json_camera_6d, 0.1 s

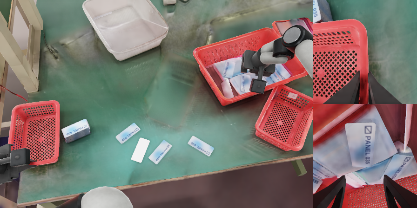R 333 -117 970, -4 25 97, -98 -18 0, 51. L -374 182 818, 55 18 82, 16 93 -32, 10. Camera 850, 0 -52 -85
{"right": {"position": [0.333, -0.117, 0.970], "rotation": [-0.179, 0.950, -0.256, -0.983, -0.185, 0.003], "gripper": 0.051}, "left": {"position": [-0.374, 0.182, 0.818], "rotation": [0.822, -0.305, -0.481, 0.162, 0.935, -0.317], "gripper": 0.010}}

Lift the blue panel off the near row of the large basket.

{"right": {"position": [0.333, -0.112, 0.977], "rotation": [-0.187, 0.950, -0.251, -0.981, -0.192, 0.006], "gripper": 0.052}, "left": {"position": [-0.373, 0.181, 0.818], "rotation": [0.822, -0.305, -0.481, 0.162, 0.935, -0.317], "gripper": 0.000}}
